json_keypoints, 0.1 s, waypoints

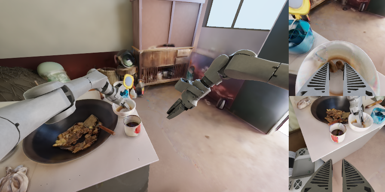R 530 -120 186, 8 52 -85, 99 -15 0, 30. L 769 165 47, 43 -30 -85, -56 -83 1, 44. Base. Camera 46 23 621, 84 0 -55, 0 -100 2
{"right": {"points": [520.1, -183.0, 288.2, 505.2, -116.2, 186.5, 554.8, -123.9, 186.5]}, "left": {"points": [717.2, 201.5, 148.8, 751.2, 138.8, 47.2, 787.2, 191.4, 46.7]}, "base": [0.0, 0.0, 0.000]}

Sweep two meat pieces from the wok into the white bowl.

{"right": {"points": [519.2, -182.8, 288.1, 503.6, -116.5, 185.9, 555.1, -125.1, 185.8]}, "left": {"points": [717.7, 200.7, 137.4, 752.5, 139.1, 35.8, 786.9, 189.4, 35.4]}, "base": [-0.1, 0.2, 0.001]}
